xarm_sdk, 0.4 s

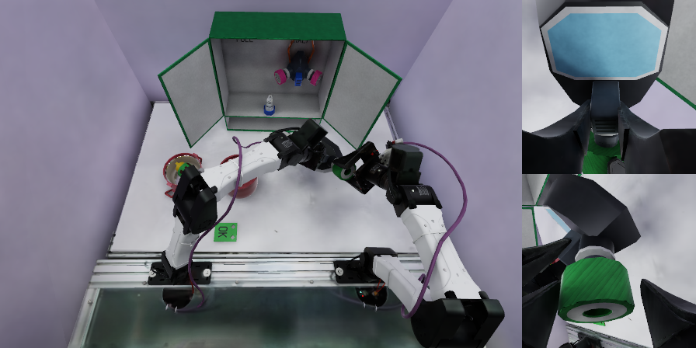R 278 -223 196, 75 34 -56, -30 -58 -76, 81. L 332 -158 186, 52 -41 -75, 65 -38 66, 26. Camera -107 37 850, 49 0 -87, -1 -100 0
right.set_servo_cartesian([277.9, -223.2, 196.1, -126.6, -19.5, -51.7])
right.set_gripper_position(848)
left.set_servo_cartesian([332.5, -157.9, 185.7, 138.5, 3.9, 56.3])
left.set_gripper_position(270)

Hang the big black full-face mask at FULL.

right.set_servo_cartesian([278.1, -222.5, 197.8, -126.5, -19.7, -51.5])
right.set_gripper_position(235)
left.set_servo_cartesian([332.0, -158.5, 185.8, 138.5, 4.0, 56.1])
left.set_gripper_position(0)
